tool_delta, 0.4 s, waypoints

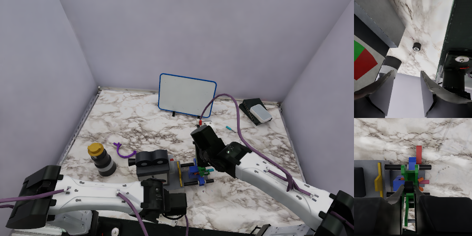R 114 656 334, -11 79 61, 98 1 17, 15. L -118 707 189, -16 94 29, -28 24 -93, 44. Camera 810, 2 78 63, 100 -3 0

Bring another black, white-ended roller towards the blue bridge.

R505502501497502501485 L480519529489496534499
